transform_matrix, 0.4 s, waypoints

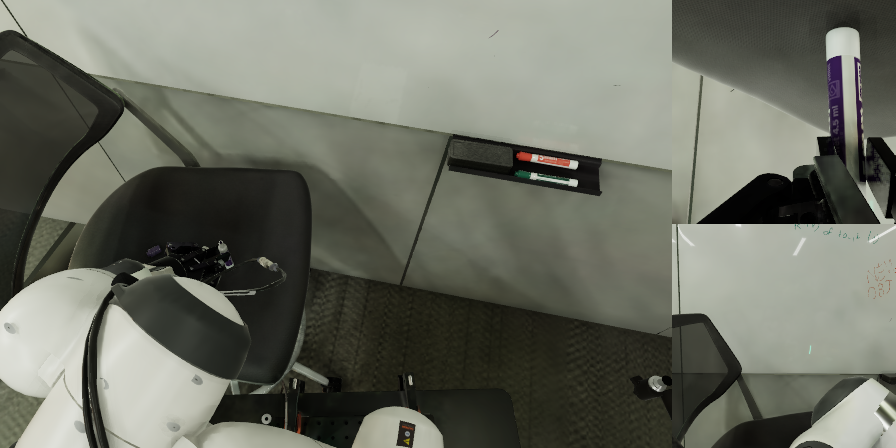R 449 289 53, 62 -53 -58, 65 76 -1, 17. Camera 38 60 992, 46 0 -89, 1 -100 1
matrix: -0.444 0.649 0.618 0.449 0.370 0.761 -0.533 0.289 -0.816 -0.008 -0.578 0.053; gripper: 0.017

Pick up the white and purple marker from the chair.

matrix: -0.435 0.636 0.637 0.455 0.359 0.772 -0.525 0.294 -0.826 0.000 -0.564 0.047; gripper: 0.000
